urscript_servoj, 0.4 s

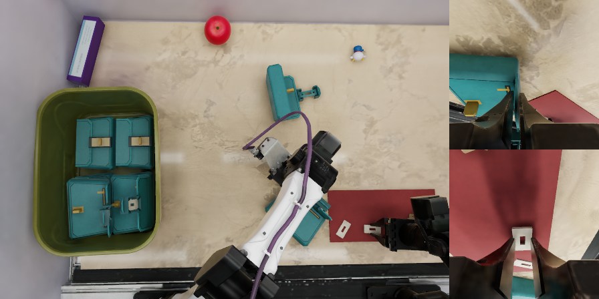R joints 7 78 34 -46 0 101, 181 -249 20, -3 0 -100, -100 7 3, 22. L joints -42 131 110 -70 4 -88, 296 -20 61, -7 -4 -100, 72 -69 -2, 3. Camera 307 199 870, 12 -4 -99, -1 -100 4
servoj([0.1141, 1.3651, 0.5934, -0.8112, -0.0013, 1.7546]) # right
rq_move(191) # right
servoj([-0.7260, 2.2792, 1.9173, -1.2205, 0.0699, -1.5359]) # left
rq_move(246) # left

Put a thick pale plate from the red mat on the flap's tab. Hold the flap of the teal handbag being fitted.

servoj([0.1823, 1.2012, 0.6658, -0.9087, -0.0538, 1.6029]) # right
rq_move(255) # right
servoj([-0.6550, 2.1771, 1.7780, -1.1859, 0.0834, -1.1627]) # left
rq_move(255) # left
